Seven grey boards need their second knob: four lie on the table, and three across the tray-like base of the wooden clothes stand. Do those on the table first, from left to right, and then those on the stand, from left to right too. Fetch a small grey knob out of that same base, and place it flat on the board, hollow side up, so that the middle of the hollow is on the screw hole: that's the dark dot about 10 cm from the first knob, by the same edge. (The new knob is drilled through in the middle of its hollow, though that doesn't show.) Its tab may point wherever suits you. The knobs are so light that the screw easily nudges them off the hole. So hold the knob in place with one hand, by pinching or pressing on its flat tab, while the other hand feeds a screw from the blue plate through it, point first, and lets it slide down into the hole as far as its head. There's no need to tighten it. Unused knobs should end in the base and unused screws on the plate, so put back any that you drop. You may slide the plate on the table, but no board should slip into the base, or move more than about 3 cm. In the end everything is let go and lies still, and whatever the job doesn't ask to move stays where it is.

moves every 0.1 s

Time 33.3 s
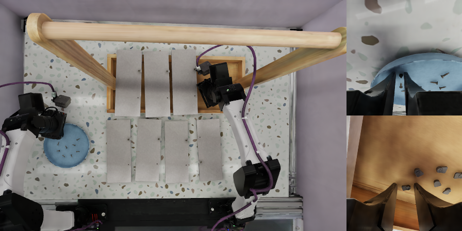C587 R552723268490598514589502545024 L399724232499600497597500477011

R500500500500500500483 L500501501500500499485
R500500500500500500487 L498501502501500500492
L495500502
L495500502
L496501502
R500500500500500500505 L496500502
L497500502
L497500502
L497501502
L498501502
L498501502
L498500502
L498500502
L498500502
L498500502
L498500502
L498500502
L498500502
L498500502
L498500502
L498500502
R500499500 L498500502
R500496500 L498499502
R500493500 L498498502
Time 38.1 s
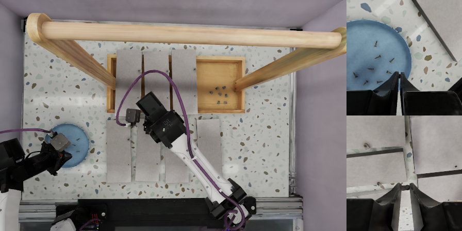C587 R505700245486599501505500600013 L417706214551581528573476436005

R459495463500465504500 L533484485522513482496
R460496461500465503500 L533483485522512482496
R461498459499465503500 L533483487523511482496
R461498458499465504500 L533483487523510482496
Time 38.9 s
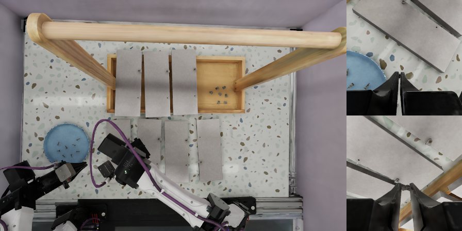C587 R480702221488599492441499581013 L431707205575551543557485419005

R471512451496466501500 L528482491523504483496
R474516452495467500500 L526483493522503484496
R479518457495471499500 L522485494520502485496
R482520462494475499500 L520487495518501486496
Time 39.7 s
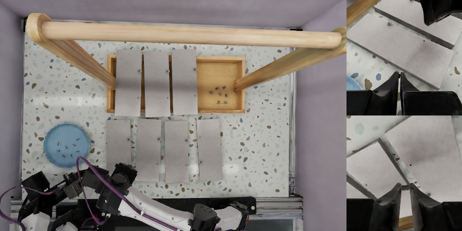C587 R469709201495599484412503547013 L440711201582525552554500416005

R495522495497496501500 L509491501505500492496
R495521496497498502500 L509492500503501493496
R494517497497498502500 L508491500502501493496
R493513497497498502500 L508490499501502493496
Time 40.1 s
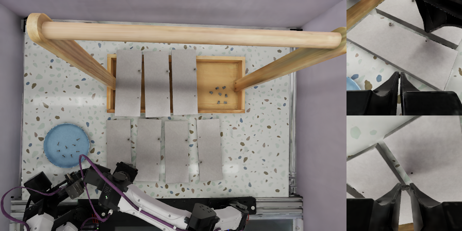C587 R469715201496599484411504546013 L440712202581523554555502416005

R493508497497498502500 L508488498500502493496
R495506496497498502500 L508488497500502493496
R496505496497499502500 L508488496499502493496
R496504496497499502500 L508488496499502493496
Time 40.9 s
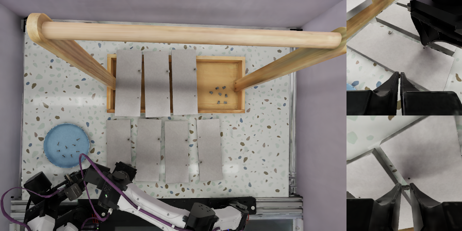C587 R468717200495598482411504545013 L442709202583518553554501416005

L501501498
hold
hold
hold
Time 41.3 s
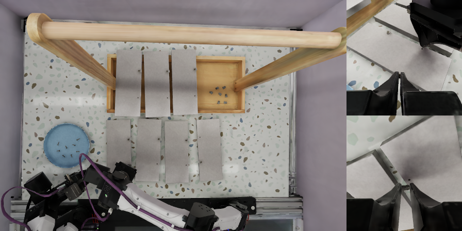C587 R468717200495598481411504545013 L442709202583518553554499416005

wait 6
R500499501
R500498501
R500497501
R500496501
R499495500500499500500
R498495500500498500500
R497495500500495500500
R496496500500493500500
R496498499500491499500
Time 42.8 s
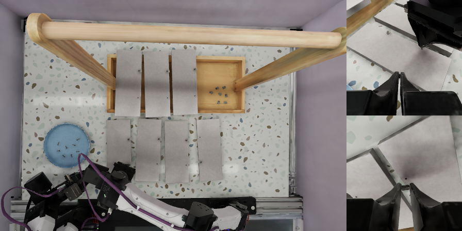C587 R466716200494598481409503542013 L442709201583518553554499416005

R496498499500490499500
R497498499500490499500
R497498497500489499500
R497497497500490499500
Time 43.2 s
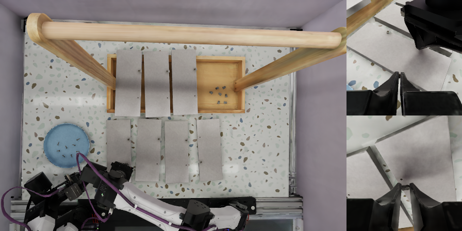C587 R465716201496598481406502534013 L442709201583518553554499416005

R497497497500490499500
R499498497500492499500
R501499498500494498500
R502500498500496498500
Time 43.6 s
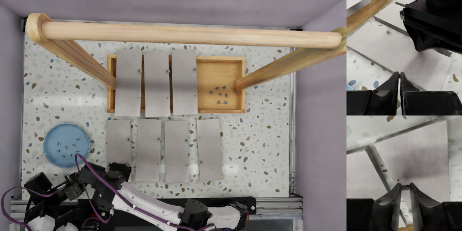C587 R463716200497598480404502528013 L442709201583518553554499416005

R502502498
R502503498
R502505498
R502506498
R502509499
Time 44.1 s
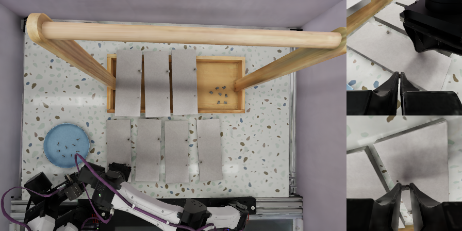C587 R463717200497598480404502526013 L442709201583518553554499416005

R503511499
R504512498
R504511498
R503509499
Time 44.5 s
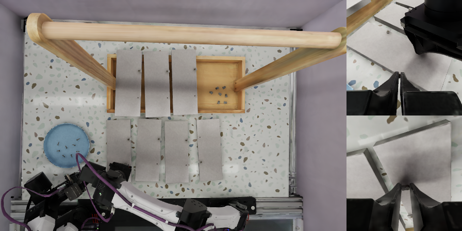C587 R463719200497598480404503526013 L442709201583518553554499416005

R502506499
R502505499
R503505499
R503505498
R503505498
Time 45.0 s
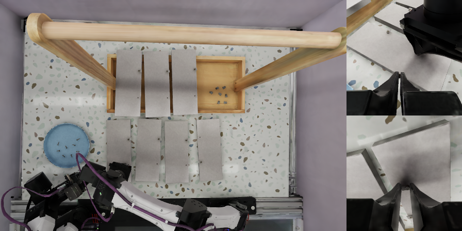C587 R463719200497598480404502526013 L442709201583518553554499416005

R503504499
R503503499
R502502500
R502502500
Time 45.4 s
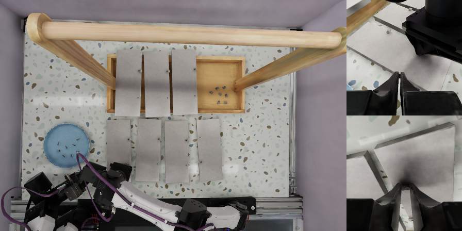C587 R464720200498598480403504526012 L442709201583518553554499416005

hold
hold
R500500501500501500514
R500500501500501500514
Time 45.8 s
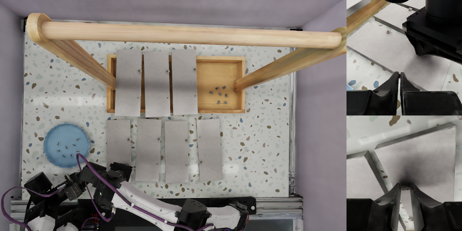C587 R465720199500598480403505525019 L442709201583518553554499416005

R500500501500501500512
R497500502
R496500502
R497500501
R497500501
R497499501
R497497501
R497494501
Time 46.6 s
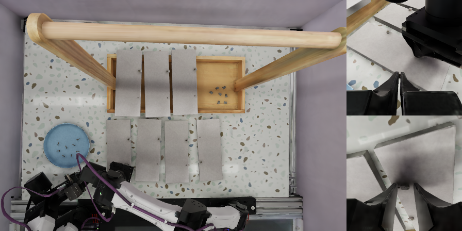C587 R463720200498598481403503526025 L442709201583518553554499416005

R500491499
R504487498
R504483498
R505480499
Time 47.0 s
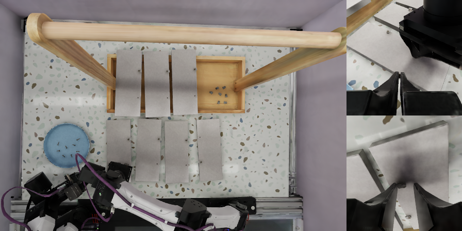C587 R462719200496598482403501526025 L442709201583518553554499416005

R507479499498502498500
R508480498494506498500
R509481497491510499500
R508481496487515501500
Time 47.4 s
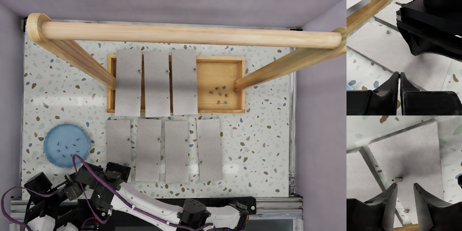C587 R461715200494598480404500529025 L442709201583518553554499416005

R509482497484520502500
R508481497482523504500
R507479496481524506500
R505478495481525508500
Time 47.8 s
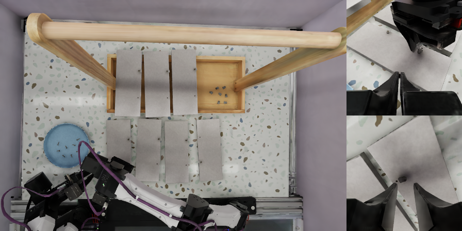C587 R463717202487594468412504547025 L442709201583518553554499416005

R503472494482525511500
R498466495484525515500
R495464497485525517500
R493467498486525518500
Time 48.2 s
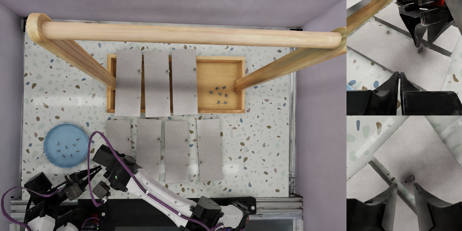C587 R466715201472588460425506566025 L442709201583518553554499416005

R491470499487525519500
R491473500488525519500
R489473501489524521500
R487471503490524522500
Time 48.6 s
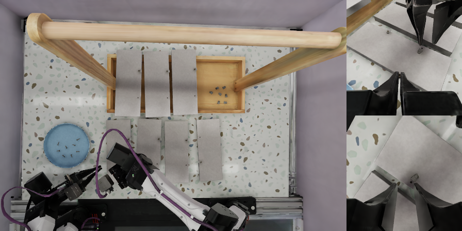C587 R468716200454580461443507582025 L442709201583518553554499416005

R486471505491524523500
R486471506492524524500
R486471507493524525500
R485471507495524526500
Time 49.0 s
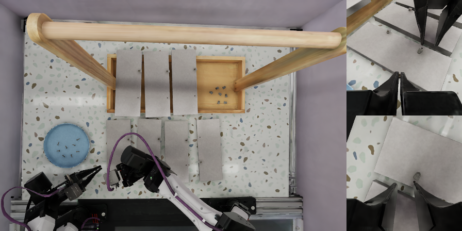C587 R469718199435570469463507593025 L442709201583518553554499416005

R484470508496524526500
R483470509498524527500
R483469512500525527500
R484470514502525527500
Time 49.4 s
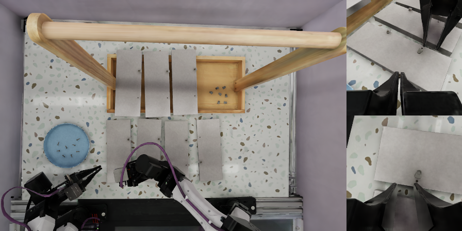C587 R470719198419556483483507598025 L442709201583518553554499416005

R485471514503526527500
R486472514504526526500
R488474513505527525500
R490477513505524522500
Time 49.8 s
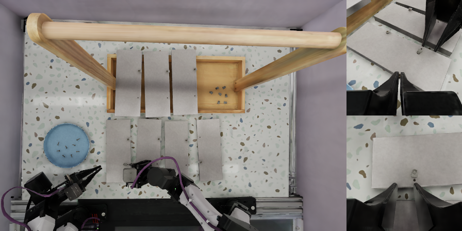C587 R469719198409542503504503600025 L442709201583518553554499416005

R490480514505522521500
R491481515504516517500
R493484514503512513496
R495487511502508509500
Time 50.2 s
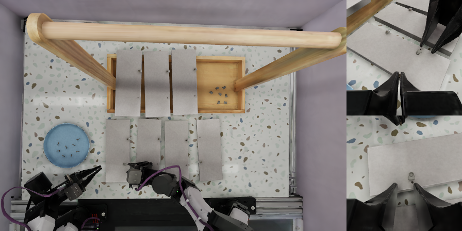C587 R467718200406531515517502599024 L442709201583518553554499416005

R495490508502506507500
R496493506502504506500
R497494504502503505500
R497493504501502504500
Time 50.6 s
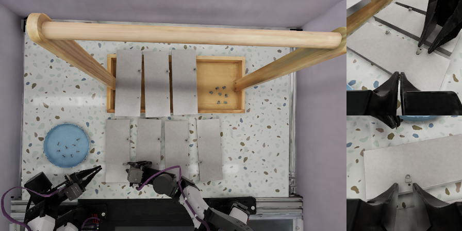C587 R467718201406528518519501598022 L442709201583518553554499416005

R498493503501502503500
R498493503501502503500
R498493503501502503500
R498493503501502503500
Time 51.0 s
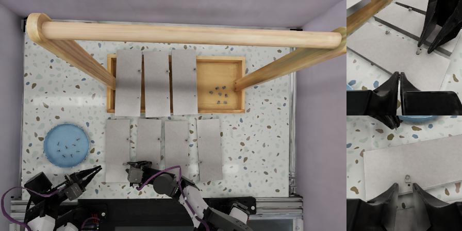C587 R467718201406528518519501598022 L442709201583518553554499416005

R499493503501502502500
R499494502
R499496501
R499496500
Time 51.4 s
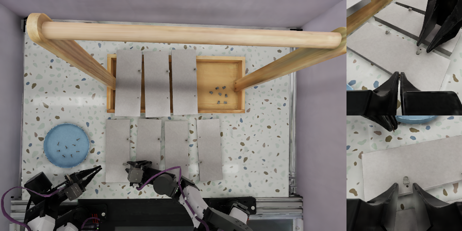C587 R466718202406527520521501598022 L442709201583518553554499416005

R499496500
R500496500
R500496500
R500496500
R500496500
R500496500
R500497500
R499497500
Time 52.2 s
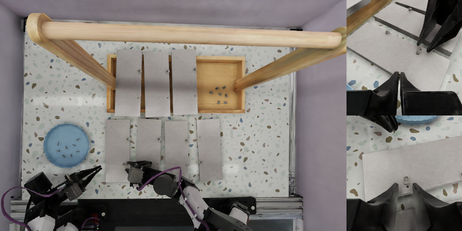C587 R466717201406527520521501598022 L442709201583518553554499416005

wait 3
R498499501
R497499501
R495500502
R493500503
R492500503
R492501503
R492502503
R493504503
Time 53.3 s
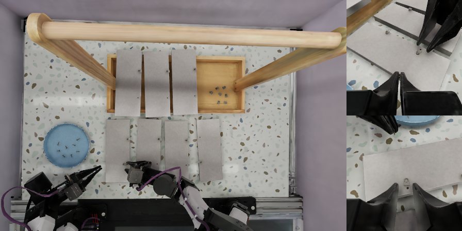C587 R466717202406526520521501598022 L442709201583518553554499416005

R493507503
R493509503
R493509503
R493509503
R493507504
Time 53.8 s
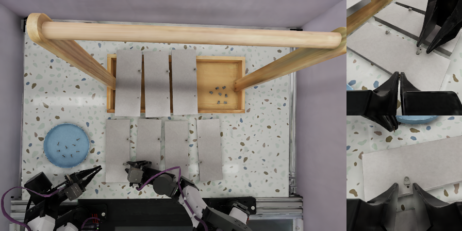C587 R466718201406526520521501598022 L442709201583518553554499416005

R493505504
R493505504
R493505503
R493505503
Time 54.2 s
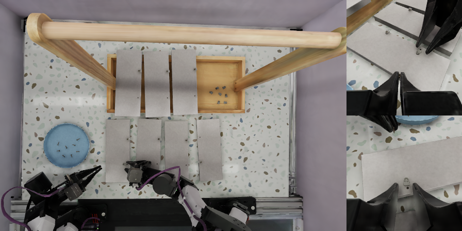C587 R465718202405526520521501598022 L442709201583518553554499416005

R495505503
R497503501
R500503500
R501503500
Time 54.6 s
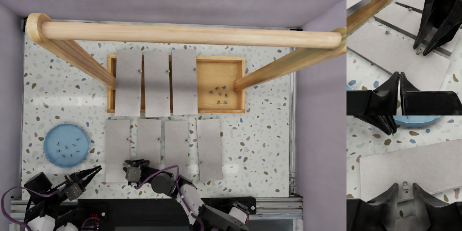C587 R464718202405525520521500598022 L442709201583518553554499416005

R501504500
R501503500
R501503499
R501503499
R502503499
R501503499
R501503499
R501503499
R501502499
R501501500
R501500499
R501498499
R501496499
R501495499
R501495498
R501494497
R501495497
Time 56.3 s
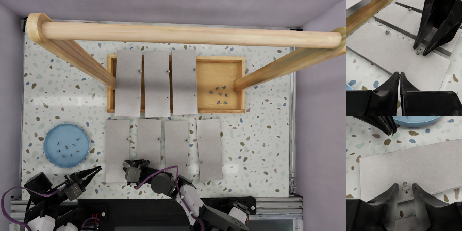C587 R464718202406526520521500598022 L442709201583518553554499416005

R501496497
R501498498
R501500498
R501500498
R501501498
R501501498
R501501498
R501501498
R501501498
R501501498
R501501498
R501501498
R501501498
R501501498
R501501498
hold
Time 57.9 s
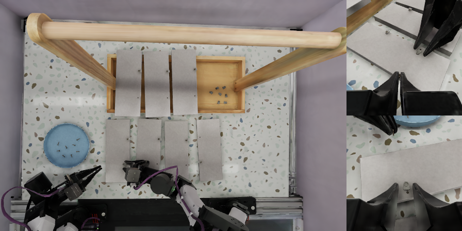C587 R464718202406526520521500598022 L442709201583518553554499416005

hold
R502501500
hold
R501501501
R501502501
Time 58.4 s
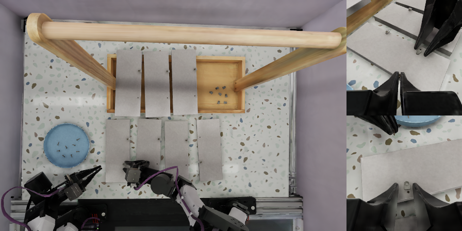C587 R464718202405526520521500598022 L442709201583518553554499416005

R501503501
R501503500
R501503500
R501503500
R501503501
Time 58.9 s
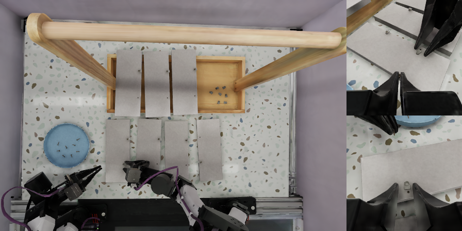C587 R464718202405525520521500598022 L442709201583518553554499416005

R501503501
R501503500
R500503500
R500503500
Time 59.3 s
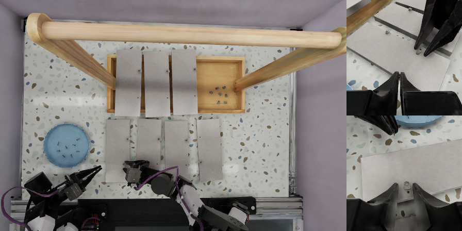C587 R464718202405525520521500598022 L442709201583518553554499416005

R501503500
R501503500
R500503500
R500503500
R500503499
R500503499
R501502500
R501501500
R501499500
R500497499
R501496499
R501495499
R502494499
R502494498
R503495498
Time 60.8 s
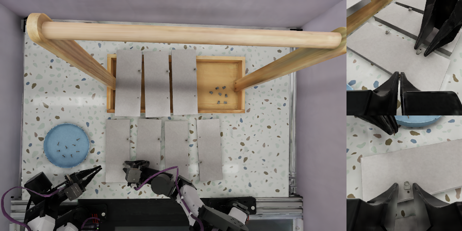C587 R464718202405525520521500598022 L442709201583518553554499416005

R502497498
R503498498
R502500498
R503500498
R503501498
R503501498
R503501498
R503501498
R503501498
R502501498
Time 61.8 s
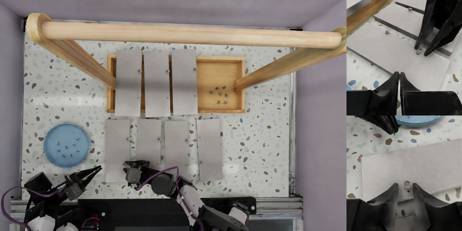C587 R464718202405525520521500598022 L442709201583518553554499416005

R502501499
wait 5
R501502499
R501502499
R501503500
R501503499
R500503499
R500503500
R500503499
R500503499
R500503499
R500503499
R500503499
R500503499
R500503499
R500503499
R500503500
R500503500
R500503499
R500502500
R500500500
R500501500499500500485
